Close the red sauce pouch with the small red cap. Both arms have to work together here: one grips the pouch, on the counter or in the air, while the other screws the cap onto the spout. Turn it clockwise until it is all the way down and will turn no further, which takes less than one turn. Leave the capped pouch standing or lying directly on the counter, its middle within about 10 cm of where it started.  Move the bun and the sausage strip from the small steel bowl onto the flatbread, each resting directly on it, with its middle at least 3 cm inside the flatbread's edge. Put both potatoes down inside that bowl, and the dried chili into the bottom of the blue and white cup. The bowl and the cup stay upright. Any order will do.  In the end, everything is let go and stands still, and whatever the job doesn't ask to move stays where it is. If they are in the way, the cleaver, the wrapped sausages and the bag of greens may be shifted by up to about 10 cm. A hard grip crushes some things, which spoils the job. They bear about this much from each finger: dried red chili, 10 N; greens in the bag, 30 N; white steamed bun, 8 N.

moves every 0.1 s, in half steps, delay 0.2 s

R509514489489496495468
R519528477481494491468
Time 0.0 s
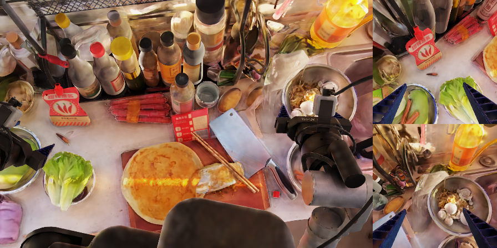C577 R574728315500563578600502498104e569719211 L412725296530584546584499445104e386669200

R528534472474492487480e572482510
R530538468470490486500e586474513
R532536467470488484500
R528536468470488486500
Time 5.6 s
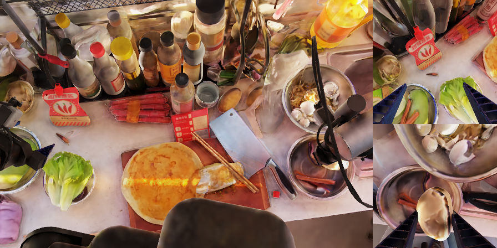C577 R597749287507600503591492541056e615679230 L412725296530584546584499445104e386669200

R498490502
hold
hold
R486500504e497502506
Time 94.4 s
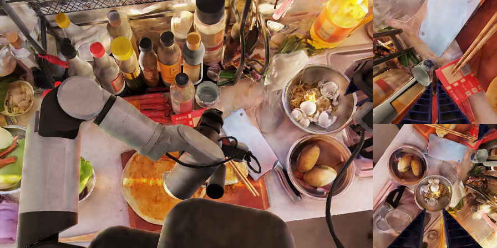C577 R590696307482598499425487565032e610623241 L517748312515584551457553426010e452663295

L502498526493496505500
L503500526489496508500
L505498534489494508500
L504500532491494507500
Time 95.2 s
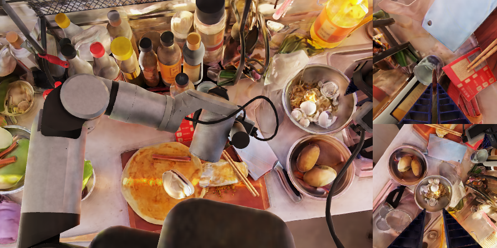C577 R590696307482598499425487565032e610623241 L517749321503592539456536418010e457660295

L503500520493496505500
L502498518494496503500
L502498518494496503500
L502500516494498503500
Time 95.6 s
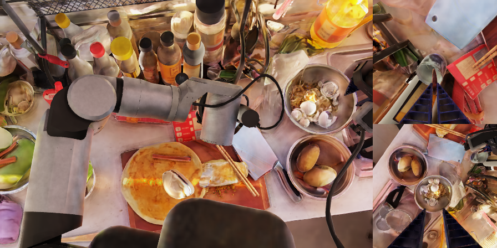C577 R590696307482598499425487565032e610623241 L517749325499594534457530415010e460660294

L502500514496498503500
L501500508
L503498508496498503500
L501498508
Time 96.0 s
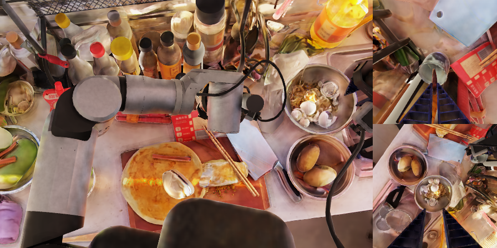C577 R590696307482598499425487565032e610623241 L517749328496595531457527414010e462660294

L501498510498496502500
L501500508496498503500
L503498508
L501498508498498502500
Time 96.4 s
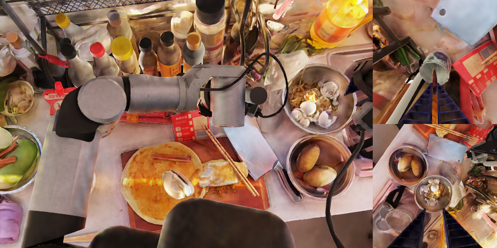C577 R590696307482598499425487565032e610623241 L517750329494596528457523413010e464661293

L503500504
L501500506496498501500
L501500506
L501500508498498502500
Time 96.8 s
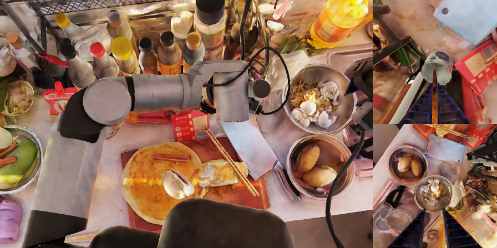C577 R590696307482598499425487565032e610623241 L517750330492596526457521412010e466661293

L501500504
L501498506496498503500
L501498506
L501498508
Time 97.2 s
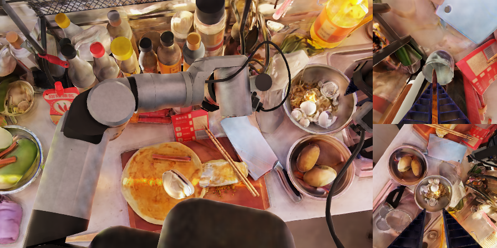C577 R590696307482598499425487565032e610623241 L517750331490596525458518411010e468662292

L501500504498498500500
hold
hold
hold
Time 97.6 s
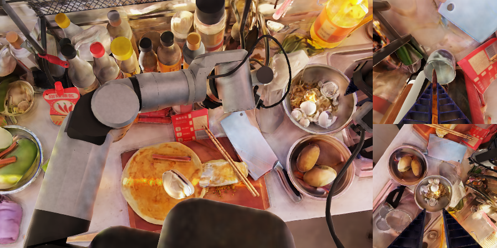C577 R590696307482598499425487565032e610623241 L517750332490597524458517411010e469662292

hold
L500512498
L499524494
L497530492
L497524496
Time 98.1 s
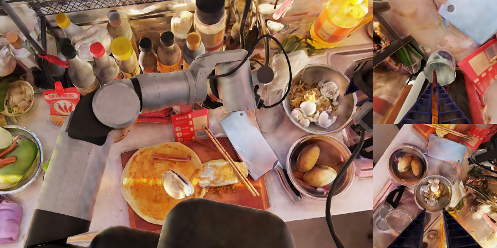C577 R590696307482598499425487565032e610623241 L518752332490597523459517411010e470663292

L498526500
L497530505
L495528505
L497526506
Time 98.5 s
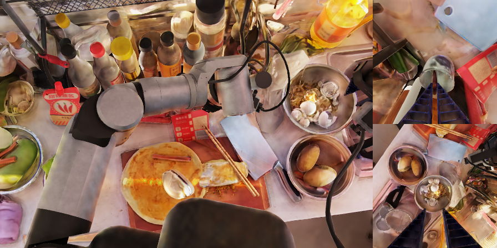C577 R590696307482598499425487565032e610623241 L518757332490597523459517411010e471666291

L497528506
L497522505
L496510503500500502506
L498502502500500502506
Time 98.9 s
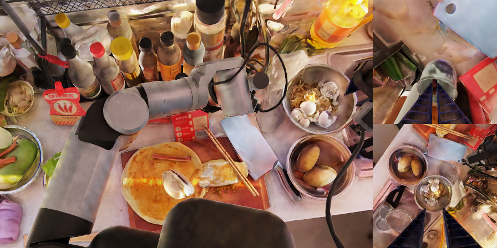C577 R590696307482598499425487565032e610623241 L517761332490597523459517411010e472669290

L498502502500500500505
hold
hold
hold
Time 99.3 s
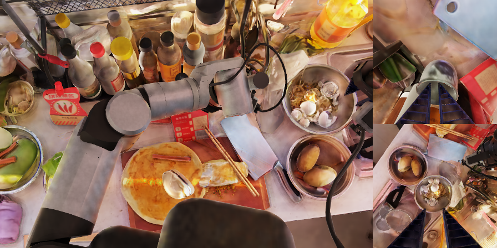C577 R590696307482598499425487565032e610623241 L517762333490597523459517411016e473669289

L499490496
L501478494
L503476495
L505476495
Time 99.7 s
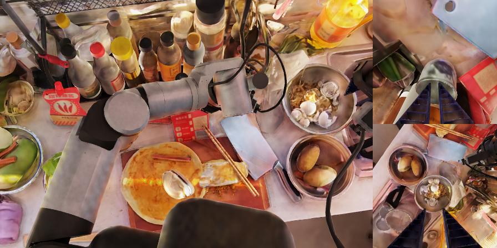C577 R590696307482598499425487565032e610623241 L517760332489597523459517411016e472668290

L503472495
L505468495
L507468493
L505474495
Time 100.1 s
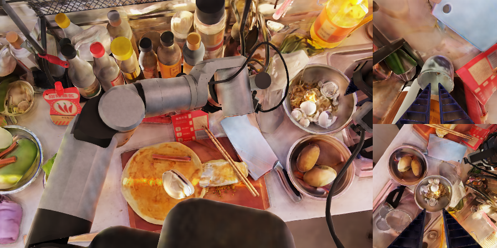C577 R590696307482598499425487565032e610623241 L517755331490597523459517411016e470665291

L505474495
L503470495
L505476495
L504488499
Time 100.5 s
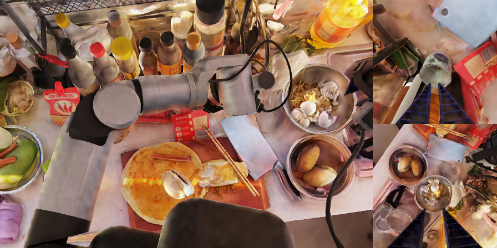C577 R590696307482598499425487565032e610623241 L518750330490597523458517411016e469663292

L502496500
hold
hold
L502496500
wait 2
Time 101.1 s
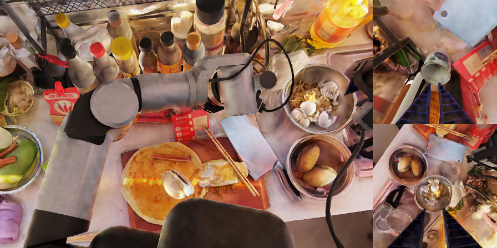C577 R590696307482598499425487565032e610623241 L518749330490597523458517411016e469661292

hold
hold
hold
hold
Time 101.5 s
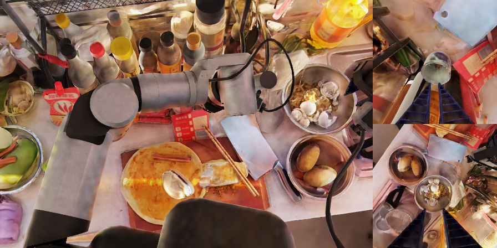C577 R590696307482598499425487565032e610623241 L518748330490597523459517411016e469661292

hold
hold
hold
hold
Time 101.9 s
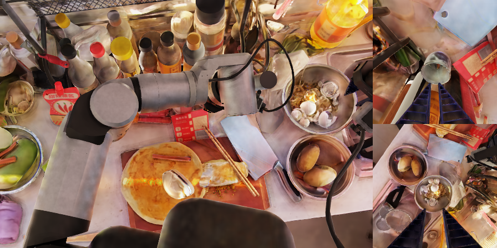C577 R590696307482598499425487565032e610623241 L518748329490597523459517411016e469661292

hold
hold
hold
hold
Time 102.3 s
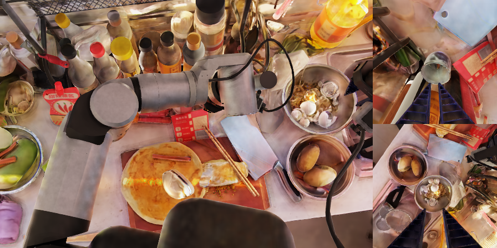C577 R590696307482598499425487565032e610623241 L518748329490597523459517411016e469661292

done
